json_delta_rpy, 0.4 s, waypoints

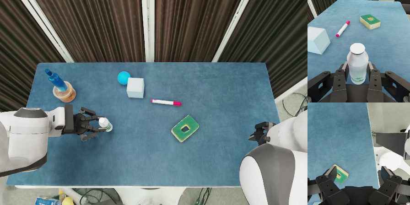R 331 -257 299, -1 2 -100, -100 4 1, 85. L 406 250 98, 28 -77 -57, -94 -33 -1, 34. Camera 216 -4 877, 37 7 -93, 15 -99 -2

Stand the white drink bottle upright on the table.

{"left": {"position": {"x": -6.2, "y": 1.4, "z": -23.4}, "rotation": {"roll": -0.2, "pitch": 0.8, "yaw": 0.2}, "grip": 0.00}}
